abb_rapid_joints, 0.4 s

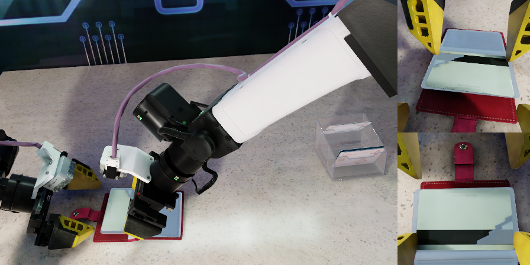R joints 53 113 64 -6 -21 -26, 227 99 31, 3 64 -77, 100 -6 -2, 84. L joints 5 103 37 -27 63 93, 235 176 28, 4 -89 -46, -100 -5 1, 95. Camera -125 -4 495, 75 -3 -66, -7 -100 -4
T_ROB_R: MoveAbsJ [52.9,112.5,63.7,-6.4,-20.6,-26.4], vmax, fine, tool0;
T_ROB_R: g_MoveTo 84.2;
T_ROB_L: MoveAbsJ [5.1,103.1,36.6,-26.9,62.8,93.1], vmax, fine, tool0;
T_ROB_L: g_MoveTo 94.7;

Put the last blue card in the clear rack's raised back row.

T_ROB_R: MoveAbsJ [53.1,112.6,63.8,-5.9,-20.2,-26.5], vmax, fine, tool0;
T_ROB_R: g_MoveTo 81.1;
T_ROB_L: MoveAbsJ [5.0,102.5,36.0,-25.7,62.4,91.9], vmax, fine, tool0;
T_ROB_L: g_MoveTo 95.7;
